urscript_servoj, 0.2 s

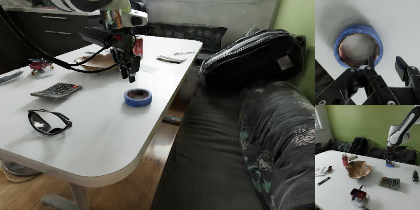R joints -6 36 2 -110 -2 157 3, 659 -43 76, 15 -1 -99, 10 99 0, 40. Camera 269 -507 322, 66 55 -51, 66 -75 4
servoj([-0.1011, 0.6342, 0.0411, -1.9239, -0.0295, 2.7367, 0.0459])
rq_move(141)

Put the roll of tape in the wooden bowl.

servoj([-0.0978, 0.6765, 0.0377, -1.9023, -0.0338, 2.7581, 0.0498])
rq_move(139)
